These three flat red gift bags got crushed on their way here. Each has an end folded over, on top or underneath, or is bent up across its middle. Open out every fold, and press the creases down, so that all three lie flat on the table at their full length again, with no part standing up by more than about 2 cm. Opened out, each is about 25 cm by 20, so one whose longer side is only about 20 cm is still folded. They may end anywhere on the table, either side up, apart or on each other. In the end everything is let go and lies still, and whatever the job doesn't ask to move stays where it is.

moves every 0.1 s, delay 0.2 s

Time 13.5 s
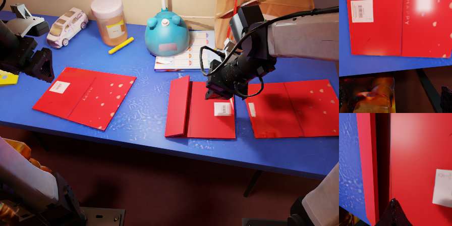C555 R521626352453586519586549489000 L422602349507599515596498473093

R494485505505500504500 L499502501
R496489503503499502500 L499502501
R498494501 L500502501
R499498501 L499502501
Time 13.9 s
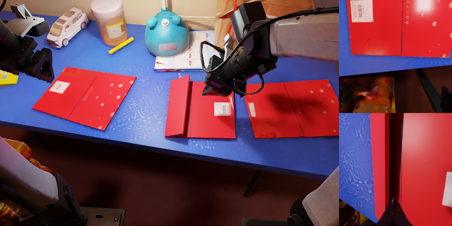C555 R519622353449583522584554491000 L422602349507599515596498473093

L499502501
L500502501
L500502501
hold
hold
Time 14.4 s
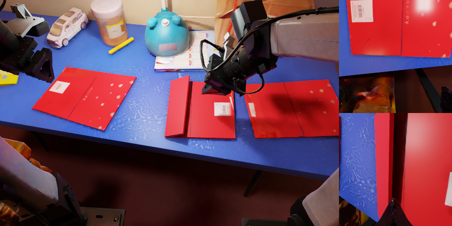C555 R519622353448583522584554491000 L422602349507599515596498473093

R501502499
R501503498
R501503498
R501503498
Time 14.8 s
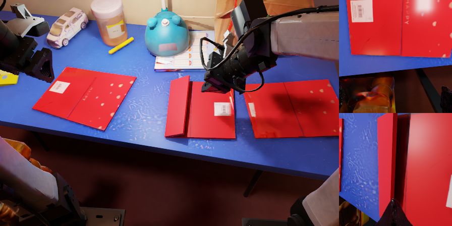C555 R519621354448583523583555492000 L422602349507599515596498473093

R494516503501501500500
R487530508503501501500
R485542506502501500500
R487552502498503499500
R486542501498503499500
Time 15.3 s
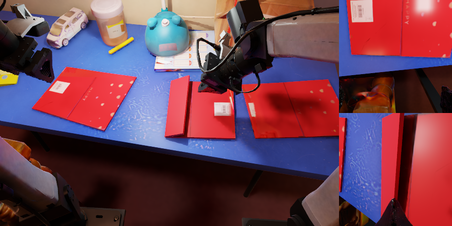C555 R516623354447582523583555495000 L422602349507599515596498473093

R483529504501502499500
R488521506503503499500
R496521506502503499500
R504526503500504499500
